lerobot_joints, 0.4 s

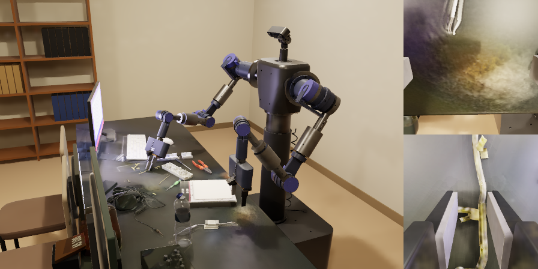R joints 135 -87 -92 -63 11 77 -9, 678 -147 18, 45 22 -86, 44 -90 0, 22. L joints 58 82 -92 -109 -12 139 -18, 421 474 115, 2 0 -100, -1 -100 0, 90. Camera 1028 1676 890, -32 -88 -34, -94 34 0
{"right_j1.pos": 135.1, "right_j2.pos": -87.2, "right_j3.pos": -92.4, "right_j4.pos": -62.5, "right_j5.pos": 10.7, "right_j6.pos": 77.0, "right_j7.pos": -9.2, "right_grip.pos": 24, "left_j1.pos": 57.8, "left_j2.pos": 81.7, "left_j3.pos": -92.1, "left_j4.pos": -108.6, "left_j5.pos": -12.2, "left_j6.pos": 139.0, "left_j7.pos": -18.4, "left_grip.pos": 100}

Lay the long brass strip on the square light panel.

{"right_j1.pos": 135.5, "right_j2.pos": -87.2, "right_j3.pos": -92.3, "right_j4.pos": -63.4, "right_j5.pos": 10.7, "right_j6.pos": 78.3, "right_j7.pos": -9.1, "right_grip.pos": 0, "left_j1.pos": 57.8, "left_j2.pos": 81.7, "left_j3.pos": -92.1, "left_j4.pos": -108.6, "left_j5.pos": -12.2, "left_j6.pos": 139.0, "left_j7.pos": -18.4, "left_grip.pos": 99}
